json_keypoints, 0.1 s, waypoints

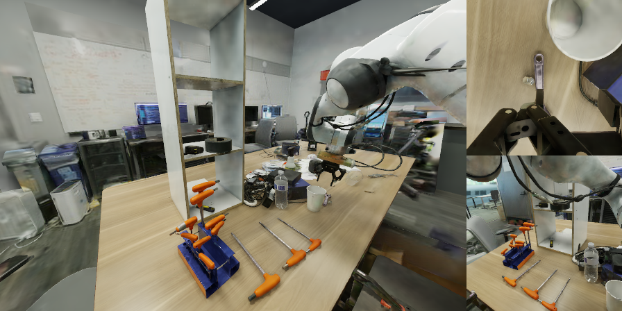R 494 -457 127, 12 3 -99, 95 28 13, 61. Camera 159 370 501, 78 -56 -28, -58 -81 -1
{"arm": {"points": [478.8, -460.9, 245.6, 455.2, -468.6, 121.5, 531.9, -446.0, 131.7]}}

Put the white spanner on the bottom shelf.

{"arm": {"points": [485.6, -472.8, 205.8, 444.8, -480.4, 86.2, 524.2, -464.6, 85.5]}}
